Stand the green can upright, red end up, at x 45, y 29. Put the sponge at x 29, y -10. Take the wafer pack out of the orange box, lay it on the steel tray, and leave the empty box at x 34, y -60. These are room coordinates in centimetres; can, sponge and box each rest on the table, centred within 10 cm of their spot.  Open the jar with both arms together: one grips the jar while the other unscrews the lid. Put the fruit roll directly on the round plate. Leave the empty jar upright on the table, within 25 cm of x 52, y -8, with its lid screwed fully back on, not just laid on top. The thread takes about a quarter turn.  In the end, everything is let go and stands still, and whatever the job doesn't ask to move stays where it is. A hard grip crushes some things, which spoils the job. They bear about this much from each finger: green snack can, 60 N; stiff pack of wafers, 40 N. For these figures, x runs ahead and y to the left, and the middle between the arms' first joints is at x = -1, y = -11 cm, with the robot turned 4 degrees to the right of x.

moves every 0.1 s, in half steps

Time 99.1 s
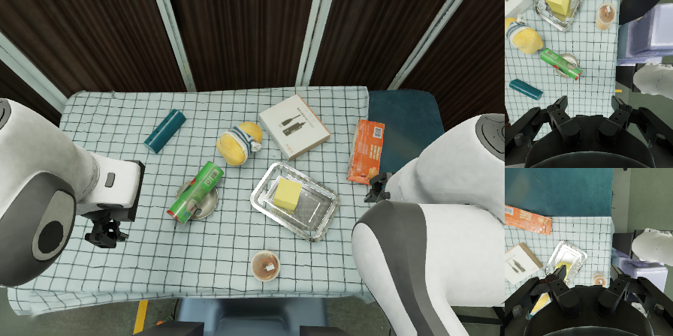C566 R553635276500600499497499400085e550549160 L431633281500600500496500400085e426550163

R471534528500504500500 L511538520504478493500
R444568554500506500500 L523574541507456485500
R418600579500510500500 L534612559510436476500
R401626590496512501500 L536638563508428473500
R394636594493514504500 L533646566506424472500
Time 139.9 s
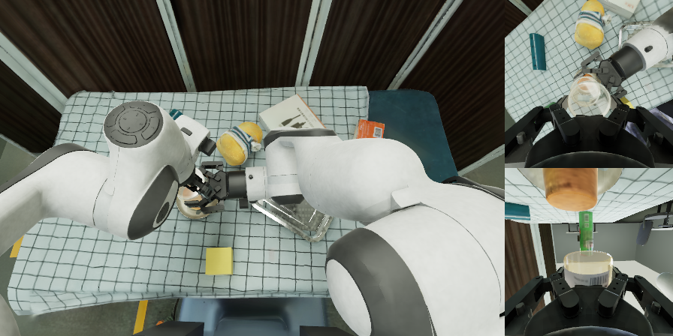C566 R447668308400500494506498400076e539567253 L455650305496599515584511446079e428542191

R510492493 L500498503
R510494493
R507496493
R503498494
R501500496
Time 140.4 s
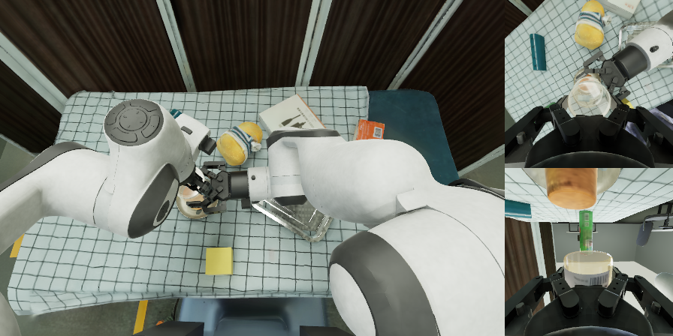C566 R449667307400500494506500400076e539566252 L455650305496599515584511446079e428541191

hold
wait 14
L501512499
L503524497
L503538497
L503546500
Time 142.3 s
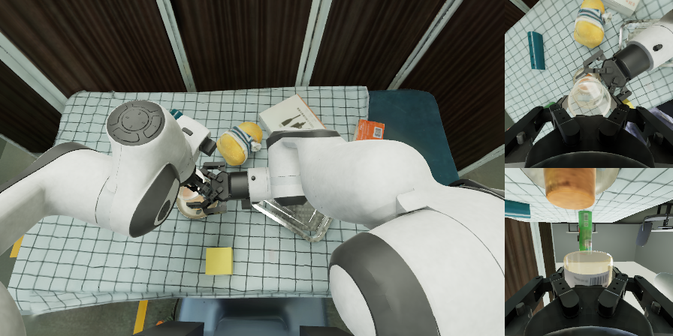C566 R449667307400500494506500400076e539566252 L455652305496599513584511446079e428541193

L503546500
L503544500
L501534501
L501528501
L499520504506500500490
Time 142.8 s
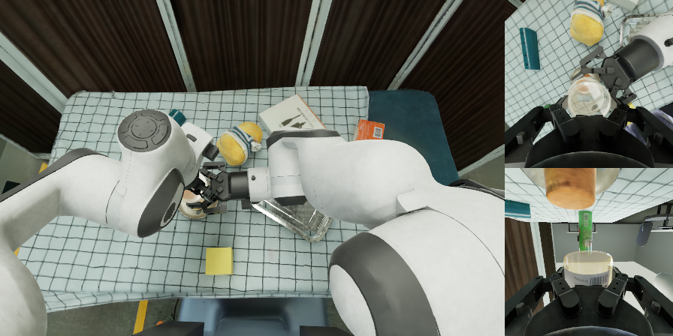C566 R449667307400500494506500400076e539566252 L455658305496599512583510446079e429541197

L497516506506500500490
L497512511506500500490
L495510515506500500490
L494508520506500500490
L494508523
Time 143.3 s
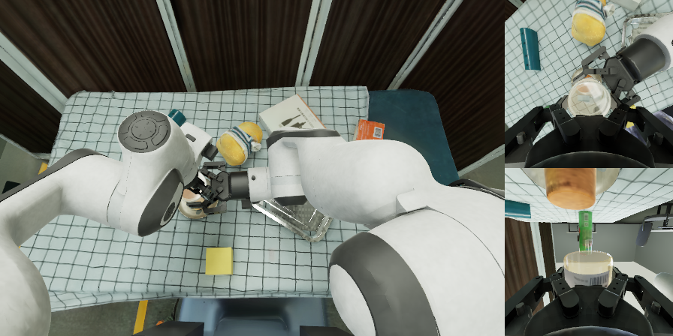C566 R449667307400501494506500400076e539566252 L454660307496599513584510446079e429541199

L495506524501500499490
L498506524499500499490
L500508523492504497490
L500510520487506496490
R500502497 L501512516482512493490
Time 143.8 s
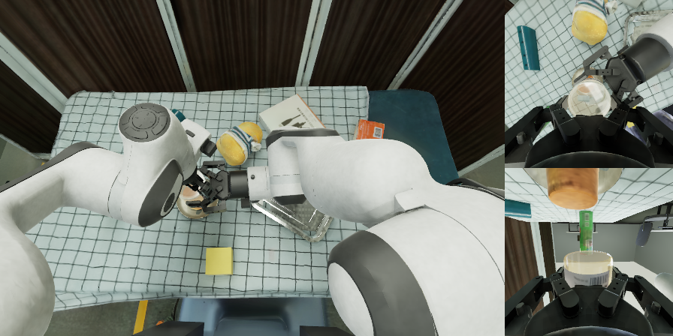C566 R449667308400500494506500400076e539566252 L453661308496600508583508444079e430541203

R501500496 L501514513479518490490
R501500496 L504512510483526491490
R503500497 L507508507487530493490
R503498497 L507504504494530494490
R503496497 L510502502497528494490
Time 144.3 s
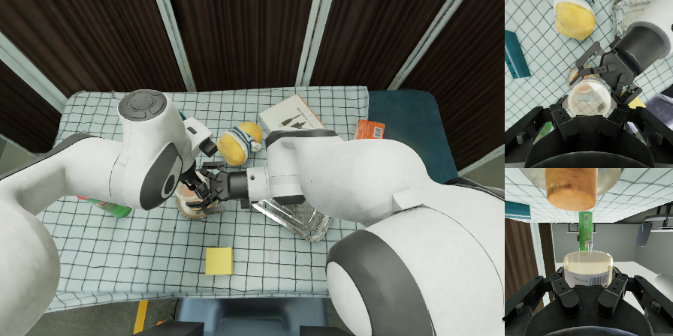C566 R448668307400500494506499400076e539567253 L453663308499600499572500431079e430542208

R503494497 L510500499500526494490
R503494497 L510498496501526496490
R503494497 L510498496501518496490
R503494497 L510498496501510496490
R503494497 L510498496501506496490
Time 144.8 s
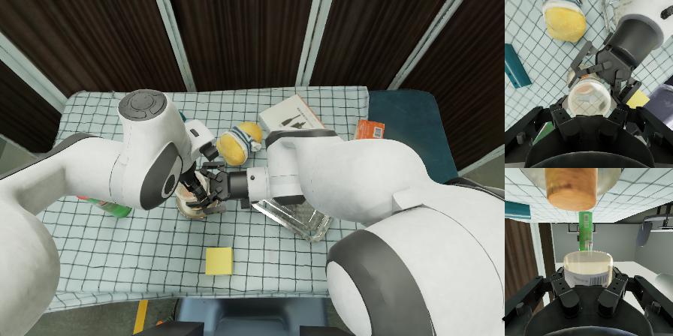C566 R448668307400500494506499400076e539567253 L453663308499600499564500423079e430542208

R503494497 L510498496
R503494497 L510498496
R503494497 L510498496
R501494499 L510498496
R501494499 L509498497
